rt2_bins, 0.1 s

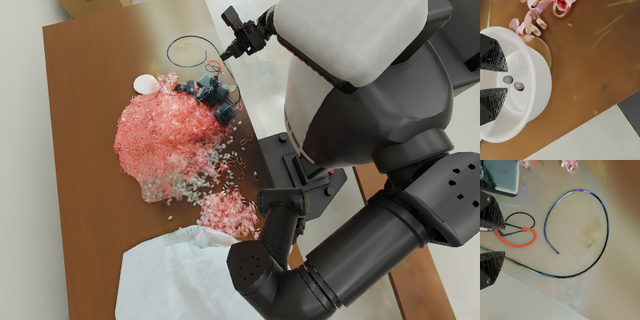R 134 -553 113, 36 -53 -77, -83 -56 0, 25. L 196 294 40, 22 30 -93, -81 59 0, 18. Camera 299 184 943, -9 -27 -96, -95 31 0

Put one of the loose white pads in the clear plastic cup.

0 128 128 128 128 128 128 182 128 128 128 128 128 128 196
